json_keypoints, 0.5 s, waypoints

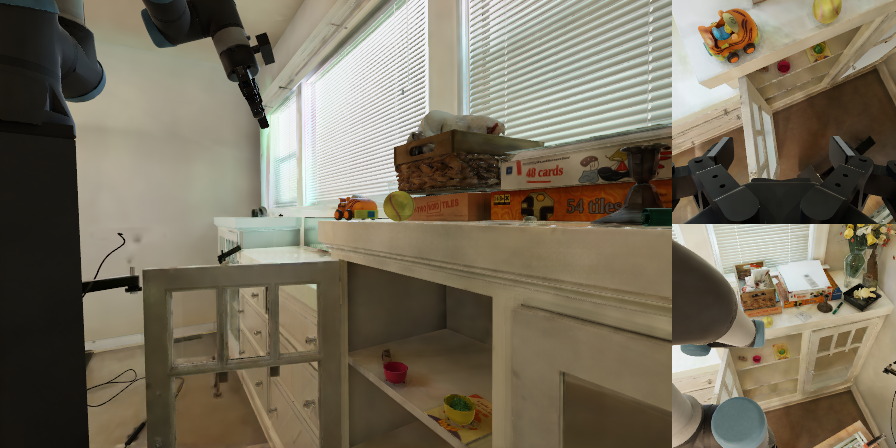R 404 -79 235, 27 -19 -94, -61 -79 -2, 85. Camera 23 -746 21, 67 74 -3, 74 -67 -2
{"arm": {"points": [371.0, -55.9, 348.2, 436.1, -37.4, 236.1, 371.6, -120.2, 234.2]}}

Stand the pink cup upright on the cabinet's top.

{"arm": {"points": [401.7, -103.7, 128.1, 488.1, -96.5, 29.9, 430.4, -184.2, 28.8]}}
